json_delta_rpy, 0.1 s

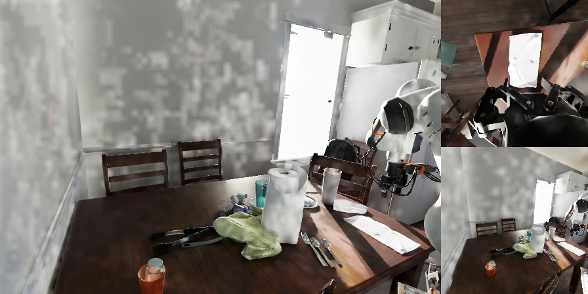R 688 149 175, 0 0 -100, -85 53 0, 88. Camera -564 188 587, 78 59 -22, 61 -79 5

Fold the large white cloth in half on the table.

{}
